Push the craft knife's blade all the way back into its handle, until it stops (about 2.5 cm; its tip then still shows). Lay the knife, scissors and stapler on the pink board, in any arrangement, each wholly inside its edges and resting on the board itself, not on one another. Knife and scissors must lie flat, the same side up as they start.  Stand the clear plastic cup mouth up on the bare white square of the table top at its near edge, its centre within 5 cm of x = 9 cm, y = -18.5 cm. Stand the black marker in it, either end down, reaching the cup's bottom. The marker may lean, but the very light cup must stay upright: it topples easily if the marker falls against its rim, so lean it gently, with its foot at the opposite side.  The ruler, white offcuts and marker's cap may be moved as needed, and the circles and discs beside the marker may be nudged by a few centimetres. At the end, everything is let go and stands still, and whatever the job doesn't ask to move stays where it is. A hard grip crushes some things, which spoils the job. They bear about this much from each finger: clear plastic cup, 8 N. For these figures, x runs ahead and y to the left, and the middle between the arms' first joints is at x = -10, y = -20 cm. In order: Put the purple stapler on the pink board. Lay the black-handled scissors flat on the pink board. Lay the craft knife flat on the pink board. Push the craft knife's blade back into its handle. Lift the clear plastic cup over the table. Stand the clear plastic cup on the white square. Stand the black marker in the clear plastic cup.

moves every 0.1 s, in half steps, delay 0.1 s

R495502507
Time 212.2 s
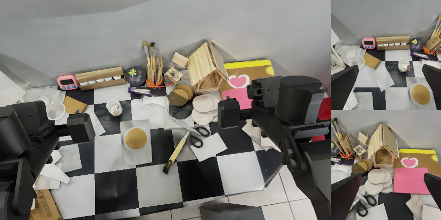C568 R550621310491565575599498514086 L436618296491563577599498513087

R479508527502494498500
R456520554504486496500
R431534577505480495500
R404548590507474493500
R382564595509472493500
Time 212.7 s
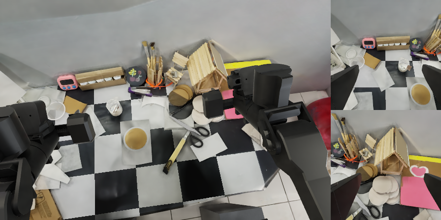C568 R539627322484564575597496524086 L436618296491563577599498513086

R363580589509470493500
R352594574509468493500
R344604557511466493500
R345610538511468493500
R353608519511470495500
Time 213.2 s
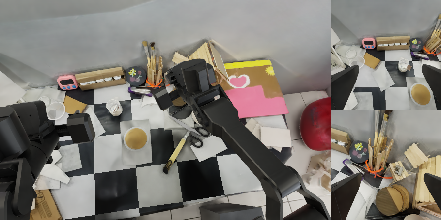C568 R503651340467560572586487550086 L436618296491563577599498513086

R371602503509474495500
R394586492508478497500
R422566489506484497500
R455540491506492499500
R484512498
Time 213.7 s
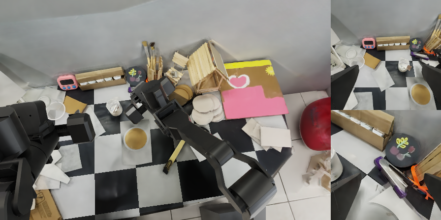C568 R476674339455557568574481565086 L436618296491563577599498513086

hold
R502496504
hold
hold
hold
R496500504500500500476
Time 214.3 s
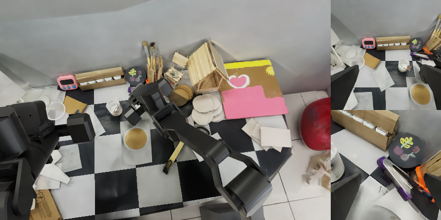C568 R476675339455557569574481565086 L436618296491563577599498513086

R493504511500502500476
R492504517500504500489
R492506519500506500509
R490506519
R490508519
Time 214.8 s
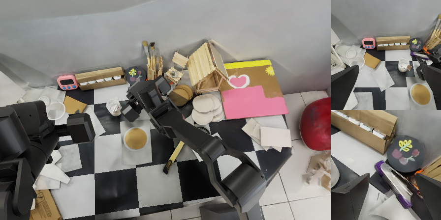C568 R474676342456556570575480563062 L436618296491563577599498513086

R494510519
R494512517
R495516513
R495518511
R495520509
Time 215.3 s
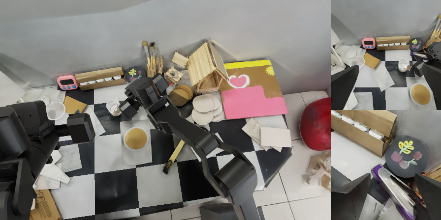C568 R472679346457556570576480562061 L436618296491563577599498513086

R495518509
R493516511
R495520509
R495518509
R497516508
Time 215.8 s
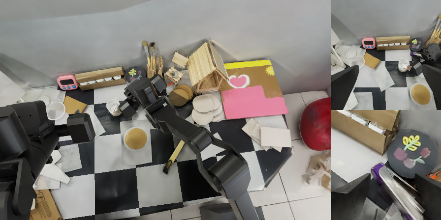C568 R471683348457556570576480562061 L436618296491563577599498513086

R498510504500502500487
R500510502500502500487
R500512502500500500481
R502514500498500500490
R502512500498500500460
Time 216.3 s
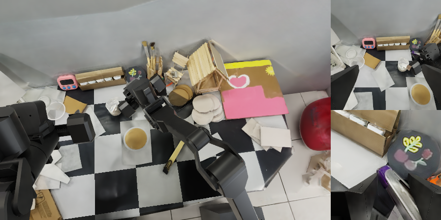C568 R470684349457555572576480561035 L436618296491563577599498513086

R504512500498500498470
R502514498498498498477
R504512500498500498479
R504514500498500498479
R504512500498500498479
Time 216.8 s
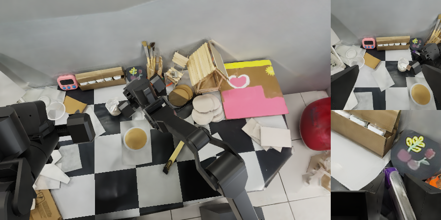C568 R470683349457555572576480561022 L436618296491563577599498513086

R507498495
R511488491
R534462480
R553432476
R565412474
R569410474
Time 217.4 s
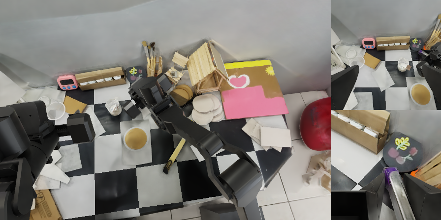C568 R477675345457557571576480562022 L436618296492563577599498513086

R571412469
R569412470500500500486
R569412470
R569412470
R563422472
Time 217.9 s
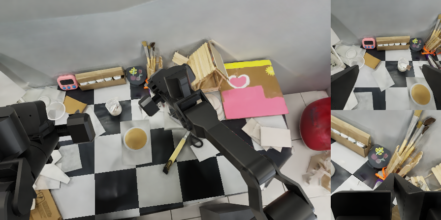C568 R494651338457556571576480562000 L436618296492563577599498513086

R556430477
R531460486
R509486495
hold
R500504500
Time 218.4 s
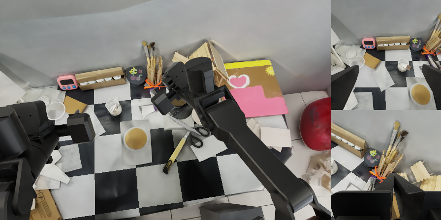C568 R502639335457556571576480562000 L436618296492563577599498513086

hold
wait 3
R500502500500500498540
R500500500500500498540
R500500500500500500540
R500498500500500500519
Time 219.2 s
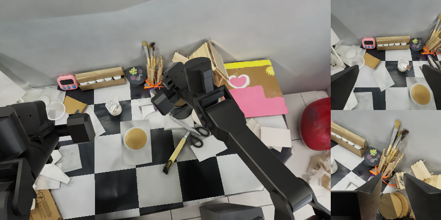C568 R502640335457556571576480562047 L436618296492563577599498513086

hold
hold
hold
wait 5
R496508504496502502500
R484534514486510504500
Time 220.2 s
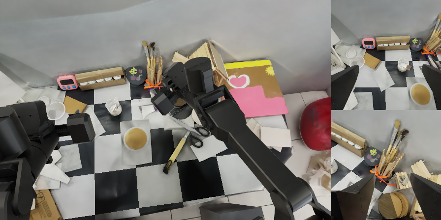C568 R502640335457557570576481562048 L436618296492563577599498513086

R469564526475522507500
R457594531466532506500
R453612530464538506500
R452618524466538504500
R458612517472536503500
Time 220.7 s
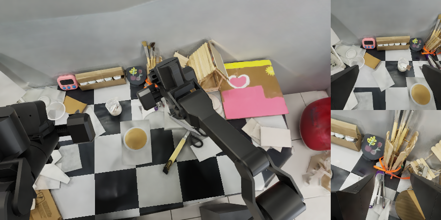C568 R494660341471571564589496545048 L436618296492563577599498513086

R467594508478530501500
R478560503488520499500
R492524501496508500500
hold
hold
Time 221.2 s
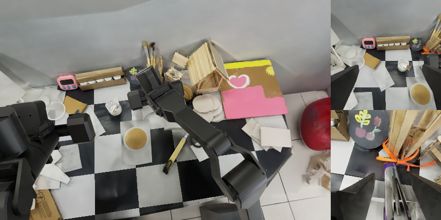C568 R488677342483579559596501528048 L436618296492563577599498513086

hold
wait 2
R498506502500500500496
R496510502
R496516502
R494520501
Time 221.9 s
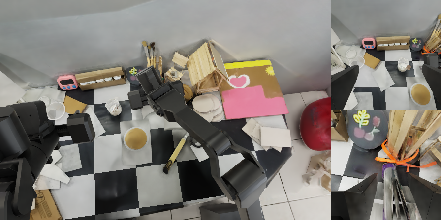C568 R488678342482579559596501528043 L436618296492563577599498513086

R494522501
R496522502
R496522504
R496520504
R496516504
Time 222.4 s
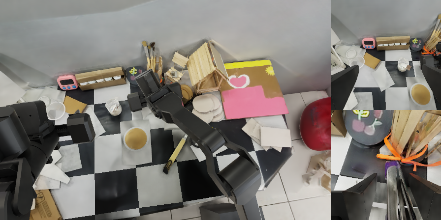C568 R487683343482579559596501528043 L436618296492563577599498513086

R498514504
R500508504
R500504502
R498500500500500500460
R500500500500500500460
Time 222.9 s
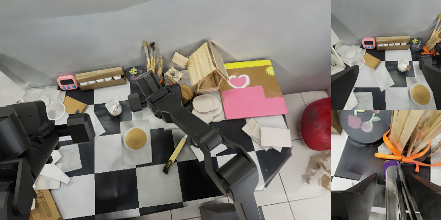C568 R487685343482579559596501528036 L436618296492563577599498513086

R500500500500500500471
R500502500500500498482
R500502500500500500483
R500500500500500500483
R502492496
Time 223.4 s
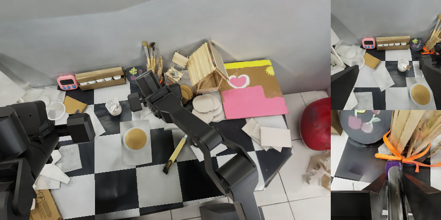C568 R487685343483579559596500528019 L436618296492563577599498513086

R501480494
R512460478
R520440463
R526436461
R526442461
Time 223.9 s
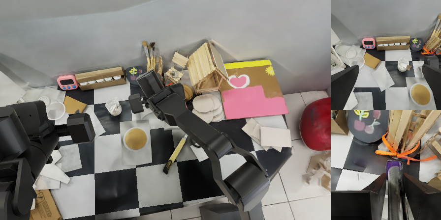C568 R489677338483579559596500528019 L436618296492563577599498513086

R516466478
R503486494
hold
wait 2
R516488502
R563464503498504498490
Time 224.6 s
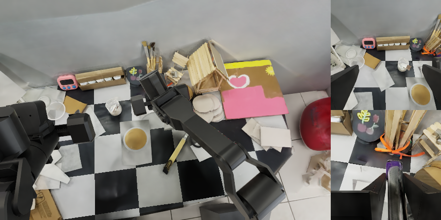C568 R492671335483579559596500528019 L436618296492563577599498513086

R619434500498508498490
R662412487498510498490
R679408465498510498490
R676414443498510498490
R653428432498510498490
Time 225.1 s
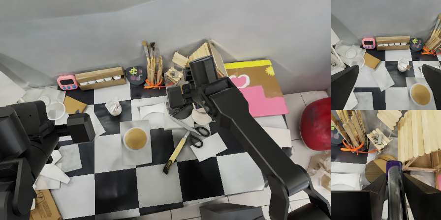C568 R526652331488580558598500520019 L436618296492563577599498513086

R615448434500508500490
R567470454
R524488481
R504496496
hold
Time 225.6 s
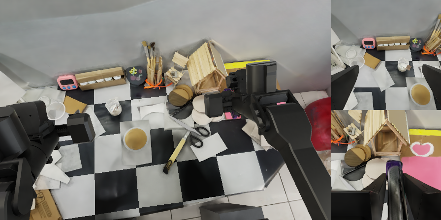C568 R546643320490580559599500516019 L436618296492563577599498513086

hold
hold
R503500508
R511502527
R525504555500504500490
R538508580
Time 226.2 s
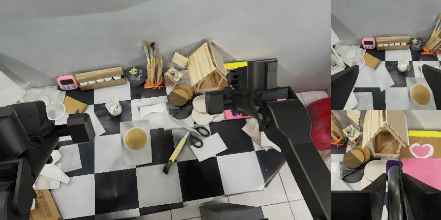C568 R547643324490581558599501515019 L436618296492563577599498513086

R552518599500504500490
R570528613502506498490
R587540619502506500490
R601552619502506500490
R612564610504506500490
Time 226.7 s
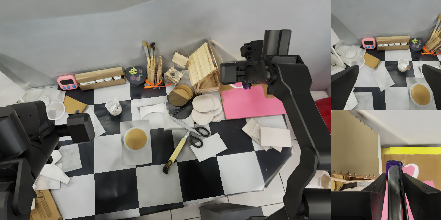C568 R564651350493580559599501510019 L436618296492563577599498513086

R616572595504506498490
R616574581504506500490
R610574563502506500490
R596566545
R572552530502502498490
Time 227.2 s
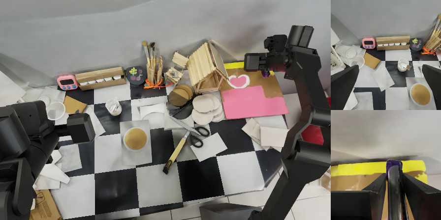C568 R592670370496579561600501505019 L436618296492563577599498513086

R540530517
R515510506
R502500502
R500496502
hold
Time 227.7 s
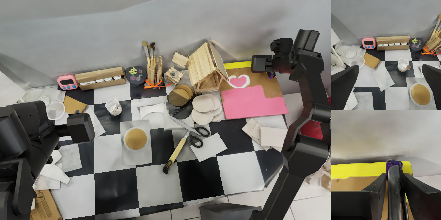C568 R599676373497579561600500504018 L436618296492563577599498513086

hold
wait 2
R500504500
R500510500
R500516500
R500516502
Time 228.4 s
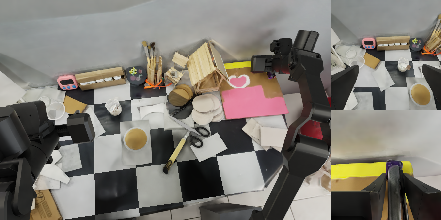C568 R599677373497579561600500504018 L436618296492563577599498513086

R500520500
R500518500
R500518500
R500516500
R500508500
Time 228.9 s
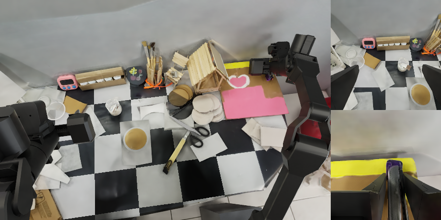C568 R599682373497579561600500504018 L436618296492563577599498513086

hold
R500500500500502500523
R500500500500502500523
R500500500500500500521
hold
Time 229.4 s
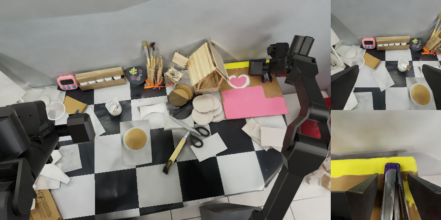C568 R599682373497579561600500504041 L436618296492563577599498513086

hold
hold
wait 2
R500488500
R500474498
R485446478500500500478
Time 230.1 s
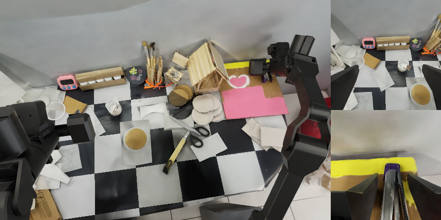C568 R599681373497579561600500504040 L436618296492563577599498513086

R469426459500500500478
R457416445500500500491
R454414439500500502510
R454414437
R454414437
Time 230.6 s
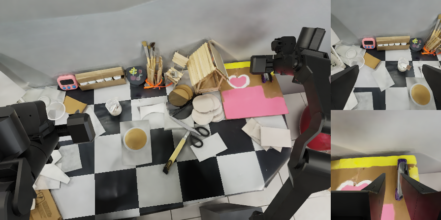C568 R591661362497579562600501505018 L436618296492563577599498513086

R454414437
R456412437
R461420444
R464430452
R479460472
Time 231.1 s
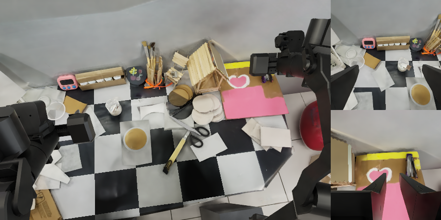C568 R581639348497578562600501505017 L436618296492563577599498513086

R493486491
hold
hold
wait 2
R479514496494498503500
R433544482483496506500
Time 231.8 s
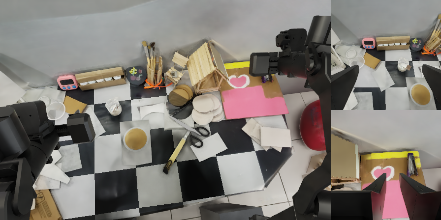C568 R578636345496579561600501505017 L436618296492563577599498513086

R372586459467490510500
R326618426453484510500
R311630387446482502500
R324628354443482495500
R352616336446482486500
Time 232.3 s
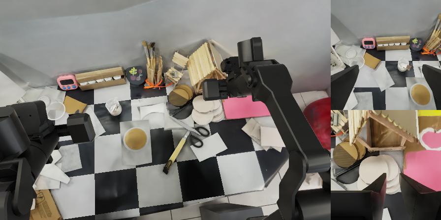C568 R543660327488595530599508514017 L436618296492563577599498513086

R393594342455484481500
R434568367468488482500
R468538415480492486500
R488514465491498495500
R497502494
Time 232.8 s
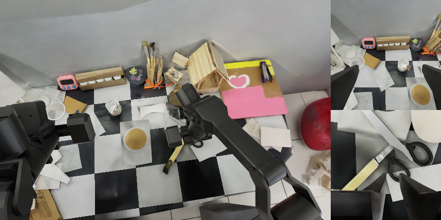C568 R523677296499600500597500523017 L436618296492563577599498513086

hold
hold
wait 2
R500506500500498500500
R500512500
R496518500500496500500
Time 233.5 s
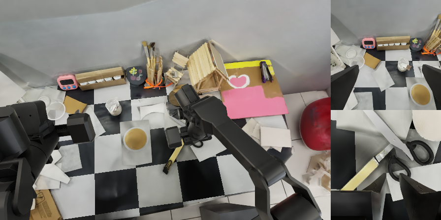C568 R523677296500600500597500523017 L436618296492563577599498513086

R496522500500494500500
R496522502500494500500
R496522500
R496520500
R498520500
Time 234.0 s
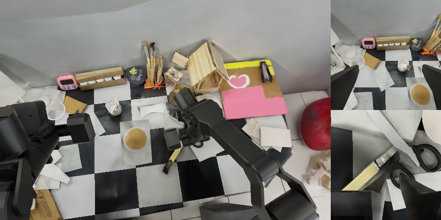C568 R522682296500600500596500527017 L436618296492563577599498513086

R500518500
R500516500
R500508500
hold
R500500500500498500483
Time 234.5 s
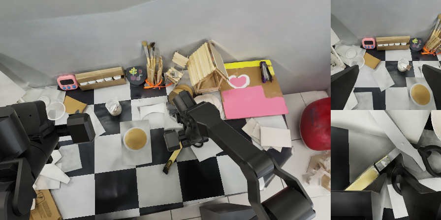C568 R522686296500600500596500527017 L436618296492563577599498513086

R500500500500498500483
R500500500500500500494
R500500500500500500495
R500500500500500500495
hold
R500486500
R500474500
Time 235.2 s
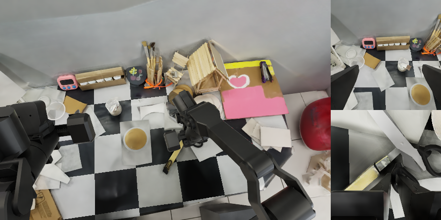C568 R522686296500600500596500527006 L436618296492563577599498513086

R513454507502492500495
R526440515502484500495
R539432520502476500495
R545432521502474500495
R530458515500484500495
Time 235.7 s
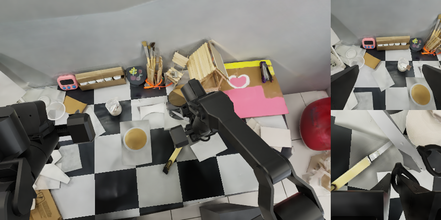C568 R528673299500600500592500538006 L436618296492563577599498513086

R509486505500494500495
hold
hold
hold
hold
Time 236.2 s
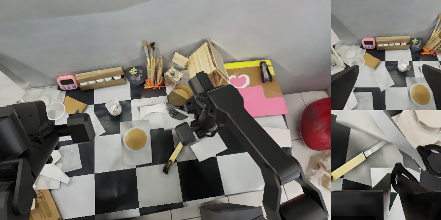C568 R530670300499600500590501543006 L436618296492563577599498513086

R504500504
R516500514500496498495
R530500533500490498495
R546500547502486498495
R561502555502484500495
R578504559502480500495
